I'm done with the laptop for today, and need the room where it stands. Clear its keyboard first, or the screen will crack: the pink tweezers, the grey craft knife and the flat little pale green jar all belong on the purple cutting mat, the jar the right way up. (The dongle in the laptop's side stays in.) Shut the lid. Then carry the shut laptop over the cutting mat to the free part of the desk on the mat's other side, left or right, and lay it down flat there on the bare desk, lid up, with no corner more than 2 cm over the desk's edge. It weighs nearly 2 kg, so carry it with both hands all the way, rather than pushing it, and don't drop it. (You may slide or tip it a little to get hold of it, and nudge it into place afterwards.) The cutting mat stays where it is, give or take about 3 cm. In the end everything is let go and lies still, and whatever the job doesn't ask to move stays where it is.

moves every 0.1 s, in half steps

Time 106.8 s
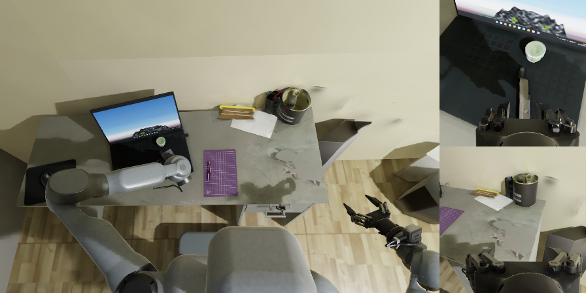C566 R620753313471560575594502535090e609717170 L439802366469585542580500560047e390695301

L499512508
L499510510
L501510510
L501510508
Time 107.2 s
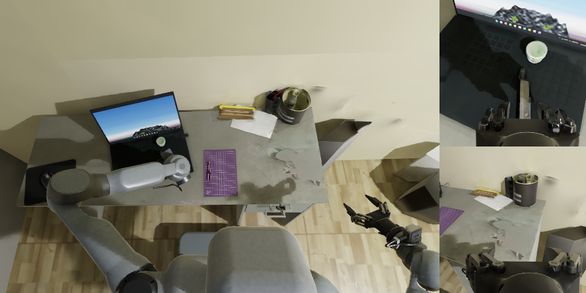C566 R620753313471560575594502535090e609717170 L438804367469585542580500560047e390696301

L500510506
L500506504
L502502504e498510500
L504500504e498510500
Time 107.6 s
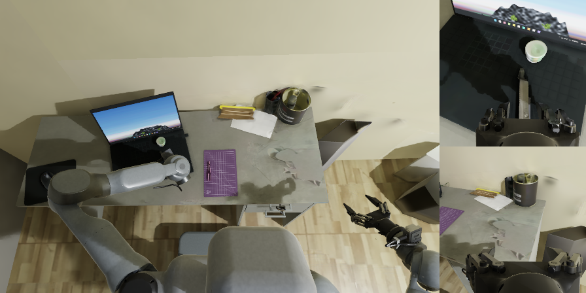C566 R620753313471560575594502535090e609717170 L438805368469585542580500559047e390697301

hold
hold
hold
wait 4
L500500500498500500460
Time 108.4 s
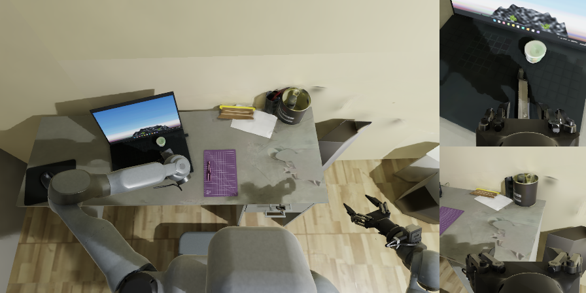C566 R620753313471560575594502535090e609717170 L438805368469585542581500559042e390697301

L500500500498500500460
L500500500500500500464
L502500498500500500480
L502500498500500500479
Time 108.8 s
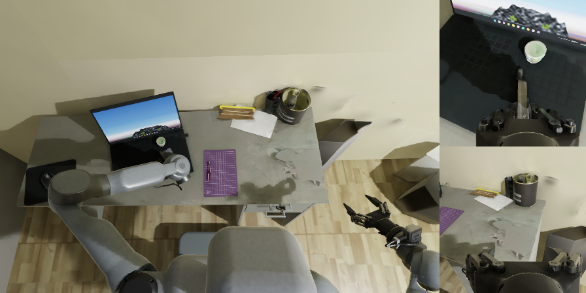C566 R620753313471560575594502535090e609717170 L438805368469585542580500559021e390697301

L500500498500500500479
L502480498
L502460500
L514438501
L524428498
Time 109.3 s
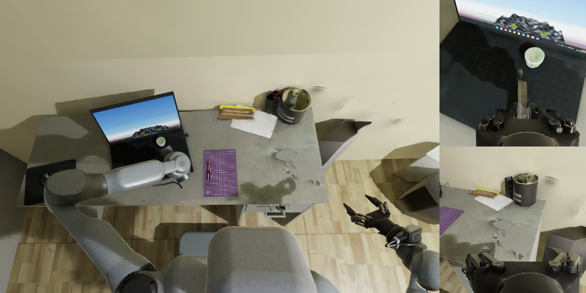C566 R620753313471560575594502535090e609717170 L439799367468585541580501560021e389694301

L520454501
L510484503
hold
hold
L530500494500510500490
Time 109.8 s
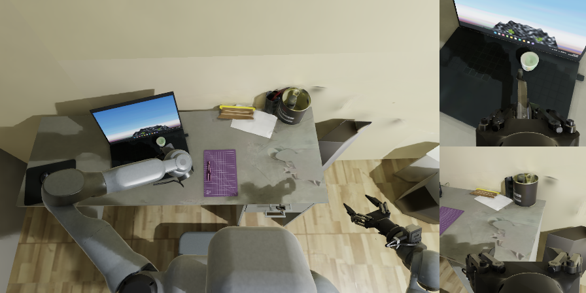C566 R620753313471560575594502535090e609717170 L442793367469585542581500559021e390692301

L557498490500518500490
L575498487500522500490
L575498489500522500490
L571498489500522500490
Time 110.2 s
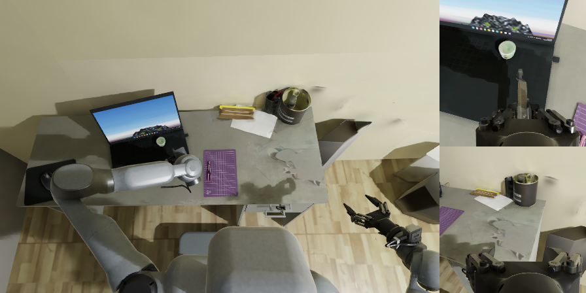C566 R620753313471560575594502535090e609717170 L454793365474585545587501548021e394691305

L571498489500522498490
L575498489500524498490
L574498491502522500490
L572498491502522500490
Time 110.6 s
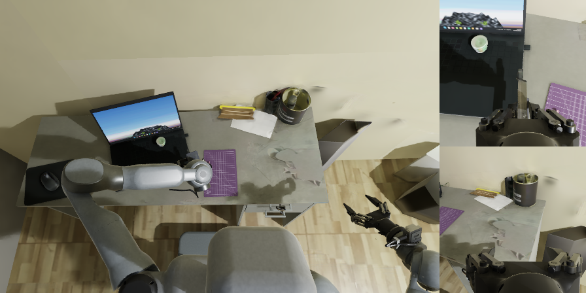C566 R620753313471560575594502535090e609717170 L470792363482585549595501532021e401691310

L573498489500522498490
L571498489500522498490
L573498489500522500490
L573500489500522500490
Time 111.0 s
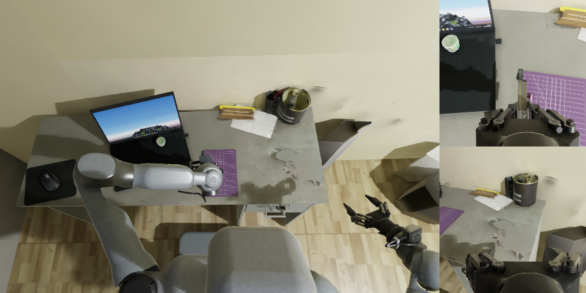C566 R620753313471560575594502535090e609717170 L484792360490585551599501517021e409691315

L572498491502522498490
L562518494502518498490
L552534494500514500490
L540540493498512500490
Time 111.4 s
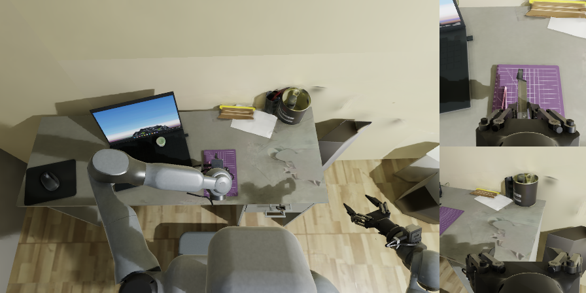C566 R620753313471560575594502535090e609717170 L497796358498585552600500505021e416694319

L520522499500506500490
L504522502
L500526504
L498530500
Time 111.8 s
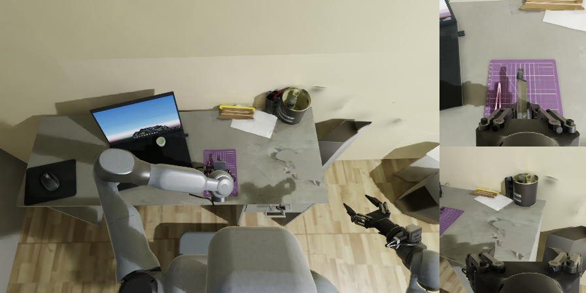C566 R620753313471560575594502535090e609717170 L498801358498585552600500503021e418697320

L500524502
L500518502
L500514502
L502512502
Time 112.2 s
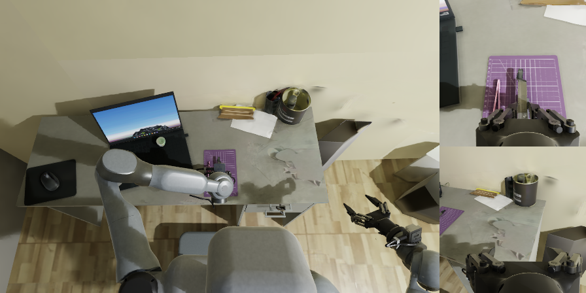C566 R620753313471560575594502535090e609717170 L498805357498585552600500503021e419698320

L502514504e508498503
L500514504e508498503
L498510504
L500504504
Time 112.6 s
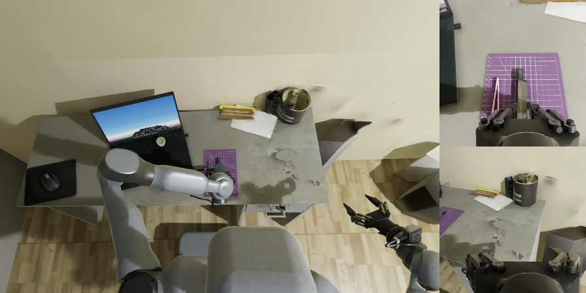C566 R620753313471560575594502535090e609717170 L498807358498585552600500503021e420699321

hold
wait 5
L500500500500502500515
L500500500500502500515
L498500498500500500513
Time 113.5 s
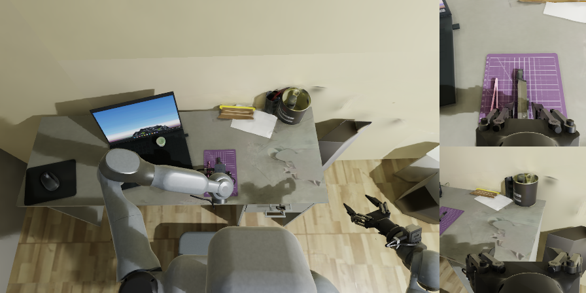C566 R620753313471560575594502535090e609717170 L499807358499585552600500503033e420699321

hold
hold
hold
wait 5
L500470494500500500529
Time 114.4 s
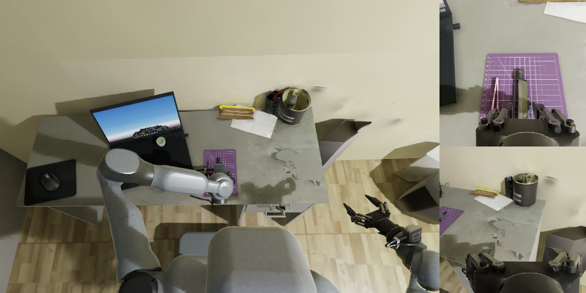C566 R620753313471560575594502535090e609717170 L498807358498585552600500503039e419698320

L501442486500500500529
L483420493500502500519
L462416499
L443446514
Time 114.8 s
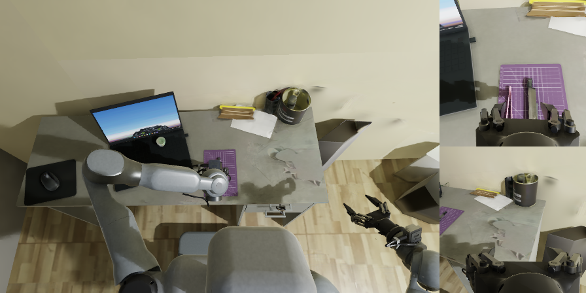C566 R620753313471560575594502535090e609717170 L493794357498585552600501503063e413690317

L441480520
L434500525
L459500517
L459502517
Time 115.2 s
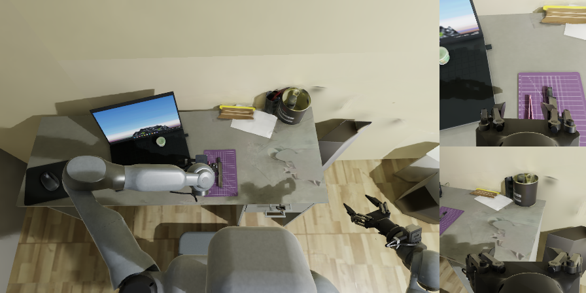C566 R620753313471560575594502535090e609717170 L481791361498585552600501502063e402687310

L448502524e451504465
L428502529500500500500e443504456
L457500517
L457500519
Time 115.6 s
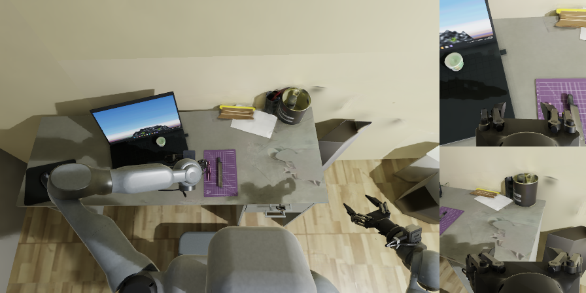C566 R620753313471560575594502535090e609717170 L470791365499585552600501501063e393688303

L448500524
L428502531
L455500519
L455500521
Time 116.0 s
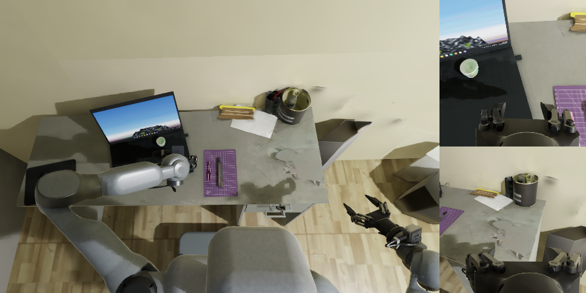C566 R620753313471560575594502535090e609717170 L460791370499585552600501501063e387688297

L448500524500502498500
L428502531
L453502519
L455500521
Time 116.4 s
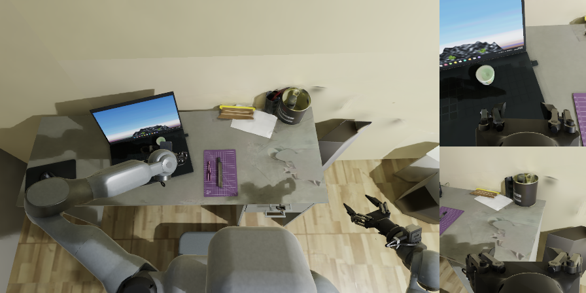C566 R620753313471560575594502535090e609717170 L449792374500585552600500501063e382688291

L446500524
L430500529500500500500
L453500519
L463500519
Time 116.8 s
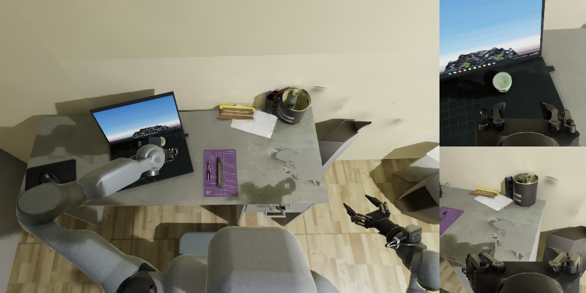C566 R620753313471560575594502535090e609717170 L439792379500585552600500500063e379688287

L467500516
L463500515
L471500512
L479500510
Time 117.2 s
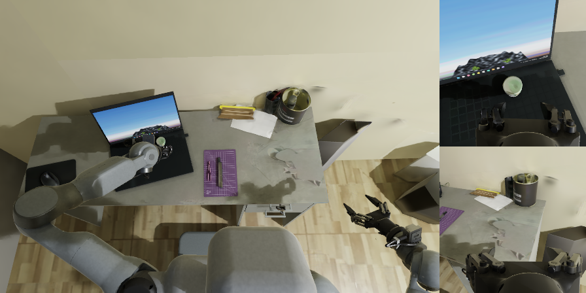C566 R620753313471560575594502535090e609717170 L433792381500585552600500500063e377688285

L483500509
L486500507
L486500507
L486502505
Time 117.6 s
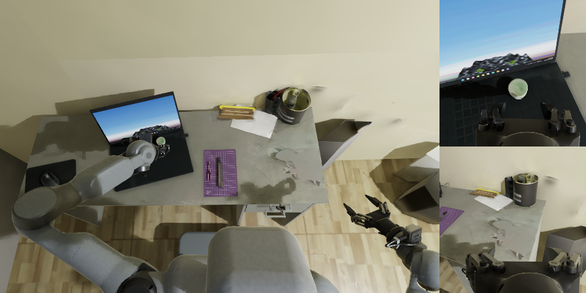C566 R620753313471560575594502535090e609717170 L431792382500585552600500500063e377688284

L486502505
L488500505e502488502
L494500504e504488504
hold
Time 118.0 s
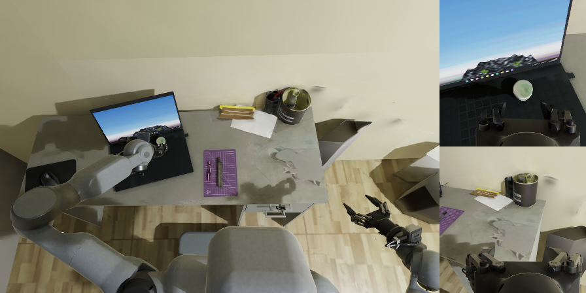C566 R620753313471560575594502535090e609717170 L428792383500585552600500500063e377687284

hold
hold
L503512516
L502524530
L498534534
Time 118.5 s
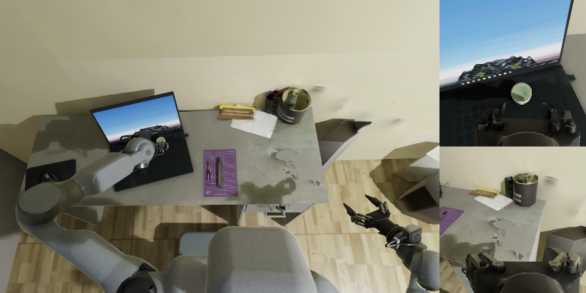C566 R620753313471560575594502535090e609717170 L429794386500585552600500500063e379687287

L498532530
L498526526
L499516518
L499514514
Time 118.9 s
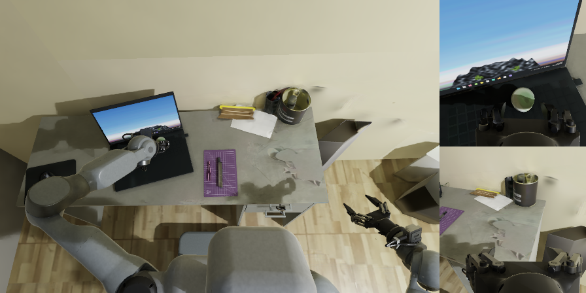C566 R620753313471560575594502535090e609717170 L428800391500586552600500500063e382689292

L501514512
L501514512
L501510510
L503510510
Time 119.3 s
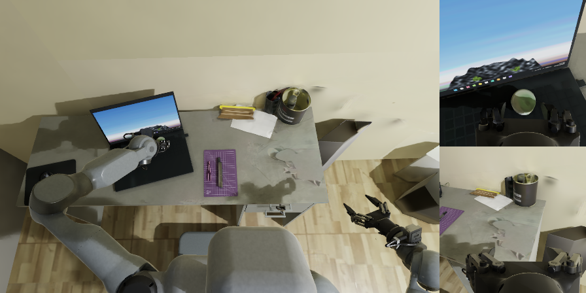C566 R620753313471560575594502535090e609717170 L428803392500586552600500500063e384690294

L503510510
L503510510
L501508508
L502504506
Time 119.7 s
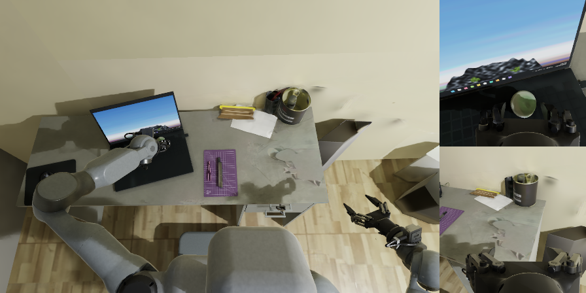C566 R620753313471560575594502535090e609717170 L428805394500586552600500500063e385691295

hold
L504498502
hold
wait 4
L500500500500502500460
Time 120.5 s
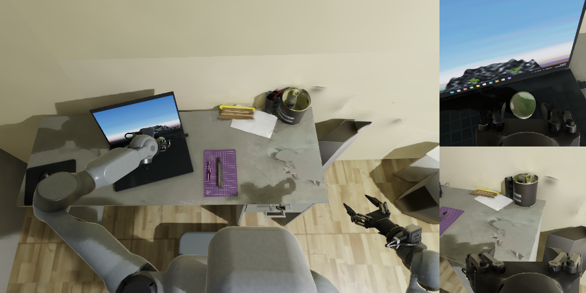C566 R620753313471560575594502535090e609717170 L429805394500585552600500500063e385691295

L500500500500502500460
L498500498500500500460
L498500498500500502460
L498500498500500502460
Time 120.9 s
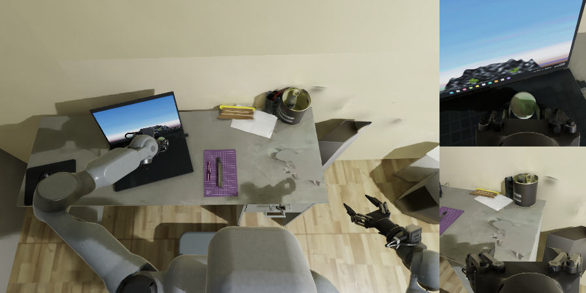C566 R620753313471560575594502535090e609717170 L429805394500585552600500499043e385691295

L498500500500500500460
L500480500
L502460500
L512438499
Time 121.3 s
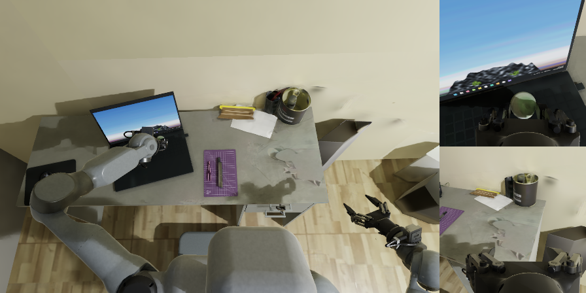C566 R620753313471560575594502535090e609717170 L429800394500586552600500500043e384689294

L524428496
L520452499
L508484501
L500502498
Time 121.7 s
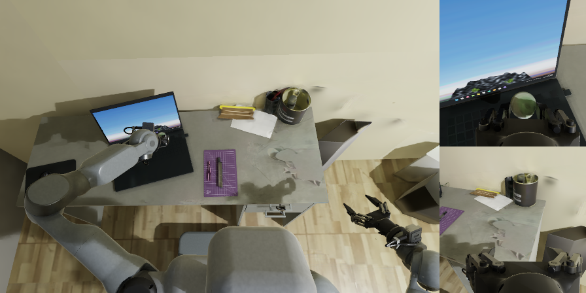C566 R620753313471560575594502535090e609717170 L432792394500585552600500499043e383686293

hold
L526502492500508500490
L553500486500518500490
L577500480500524500490
L579500482500524500490
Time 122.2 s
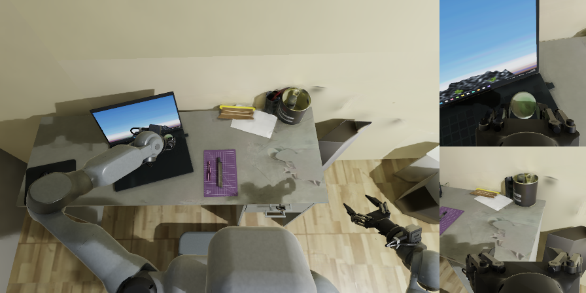C566 R620753313471560575594502535090e609717170 L442792391506585552599500488043e385686294

L575498485500524500490
L573498483500524500490e524480522
L575498483500524500490e528478524
L571498485500524500490
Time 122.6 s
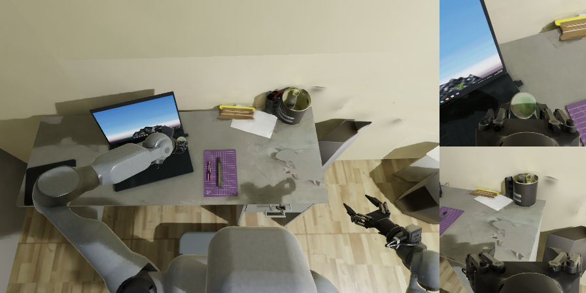C566 R620753313471560575594502535090e609717170 L457792388515585550596500471043e389683299

L569500483500524500490
L571500483500524500490
L573500481498524500490
L573500483500524500490e538480527
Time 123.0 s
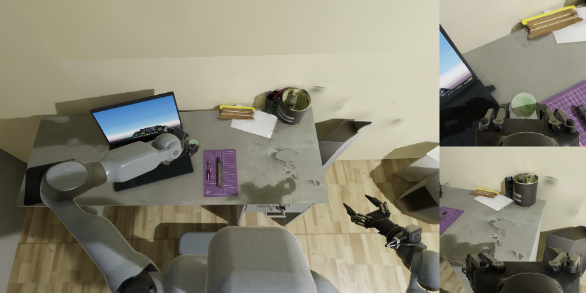C566 R620753313471560575594502535090e609717170 L471792385523585547590500456043e394681303

L575498485500524500490e542476529
L569498485500524502490
L567500485500522500490
L569500485500522500490
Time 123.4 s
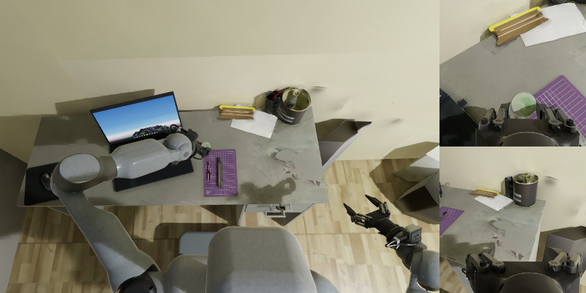C566 R620753313471560575594502535090e609717170 L485792381531585542581500441043e402678308

L569500485500524500490e544484525
L571498487502524500490e550480525
L567498489502522502490
L565500487500522500490
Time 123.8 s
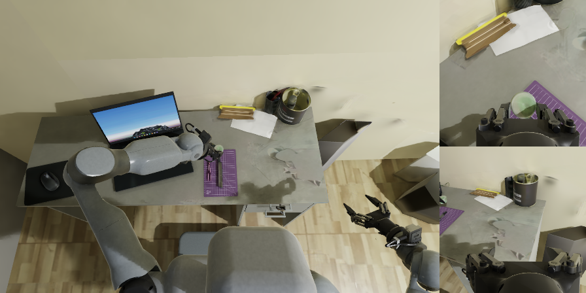C566 R620753313471560575594502535090e609717170 L500792378537585536570500429043e411676313

L557520490500518500490
L548536493500514500490
L541540489500512500490e542512523
L522520498500508500490e531498514
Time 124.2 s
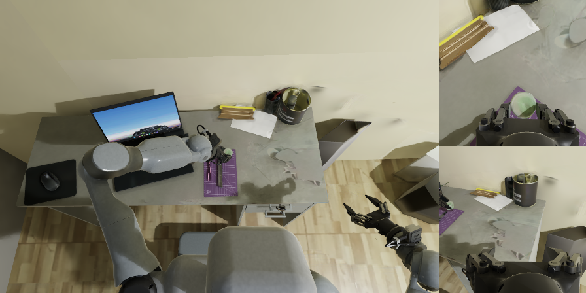C566 R620753313471560575594502535090e609717170 L509798375541585532563499422043e418679317

L506522500
L498526506
L500530500
L500524500
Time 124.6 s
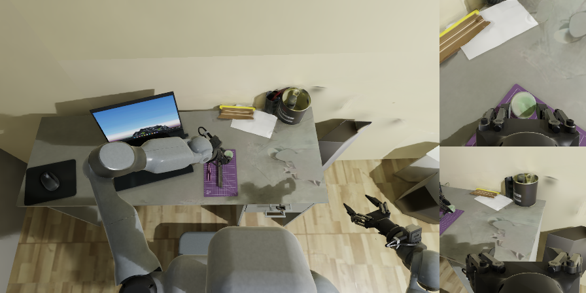C566 R620753313471560575594502535090e609717170 L509802376541585532562499421043e420680318

L500518502
L500516502
L500514502
L500514502
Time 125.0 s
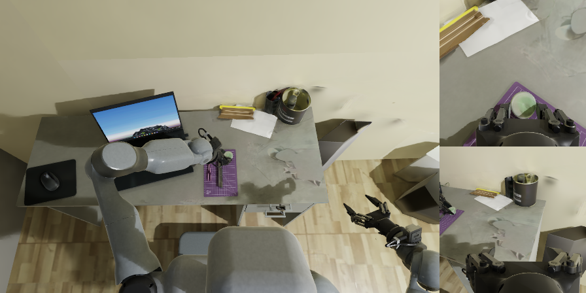C566 R620753313471560575594502535090e609717170 L509805376541585532562499421043e421683319

L500514502
L500512502
L502506502
hold
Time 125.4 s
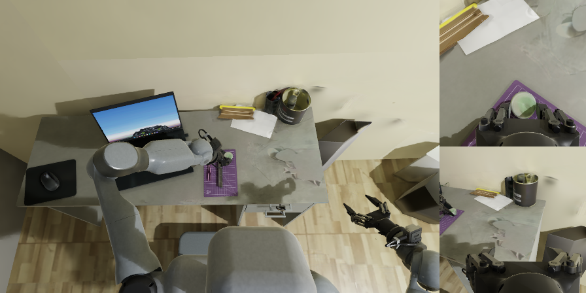C566 R620753313471560575594502535090e609717170 L510807376541585532562499421043e421684320

hold
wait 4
L500500500502500500540
L500500500502500500540
L493472490500500500540
